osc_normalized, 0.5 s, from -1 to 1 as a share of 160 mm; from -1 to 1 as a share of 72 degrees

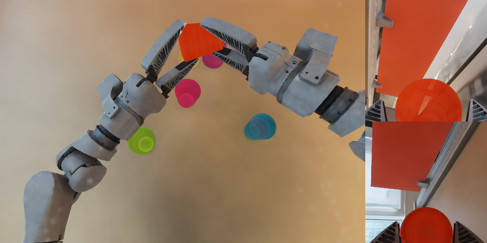R 561 -22 263, 68 67 -29, -10 -31 -95, 63. L 555 29 245, 72 -67 15, 10 32 94, 99. Camera 298 61 626, 23 -5 -97, -4 -100 4

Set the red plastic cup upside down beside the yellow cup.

[0.247, 0.176, -0.140, -0.211, -0.135, 0.183, 0.05, -0.358, 0.511, 0.094, 0.214, 0.003, -0.021, -0.46]
